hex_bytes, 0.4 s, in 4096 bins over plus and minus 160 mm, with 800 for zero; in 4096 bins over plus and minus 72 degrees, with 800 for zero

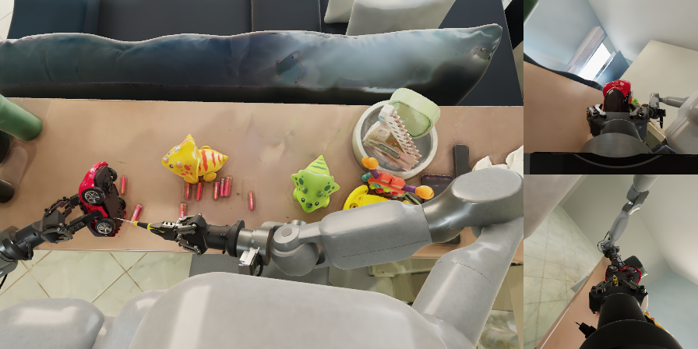R -229 803 112, -97 18 15, -5 -80 60, 14. L -369 811 172, 86 -1 51, 39 -62 -67, 88. Camera 892, 0 96 28, 100 0 0

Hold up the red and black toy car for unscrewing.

7FF8007FA80B8067BBFFF800800800800800800785
